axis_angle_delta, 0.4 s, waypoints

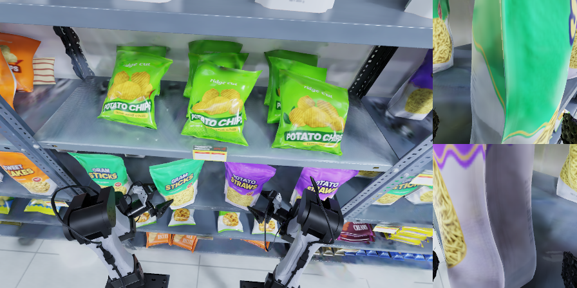R 329 -191 48, 55 82 -12, 83 -56 -1, 94. L 310 189 92, 66 -75 -9, -75 -66 3, 93. Camera -79 -20 865, 66 2 -75, 6 -100 3

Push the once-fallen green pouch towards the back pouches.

right position: 2.8 -2.3 -0.8; rotation: -0.03 0.16 -0.99 6.1; gripper: 9.4
left position: 3.8 3.3 0.4; rotation: 0.14 -0.23 0.96 4.9; gripper: 9.4
